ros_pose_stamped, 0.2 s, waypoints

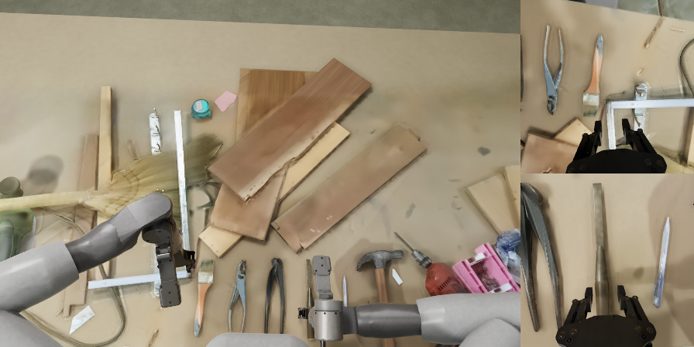R 259 -116 33, 21 2 -98, 6 -100 0, 38. L 320 226 144, -14 -3 -99, -22 98 0, 31. Camera 67 12 1170, 46 3 -89, 7 -100 0
right_pose: {position: {x: 0.2592, y: -0.1156, z: 0.0328}, orientation: {x: -0.994, y: -0.030, z: -0.108, w: 0.005}}
right_gripper: {position: 0.0377}
left_pose: {position: {x: 0.3196, y: 0.2257, z: 0.1438}, orientation: {x: 0.109, y: -0.991, z: 0.009, w: 0.072}}
left_gripper: {position: 0.0312}

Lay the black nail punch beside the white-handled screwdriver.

right_pose: {position: {x: 0.2922, y: -0.1378, z: 0.0736}, orientation: {x: -0.993, y: -0.037, z: -0.114, w: 0.007}}
right_gripper: {position: 0.0379}
left_pose: {position: {x: 0.3194, y: 0.2253, z: 0.1436}, orientation: {x: 0.106, y: -0.992, z: 0.009, w: 0.066}}
left_gripper: {position: 0.0316}
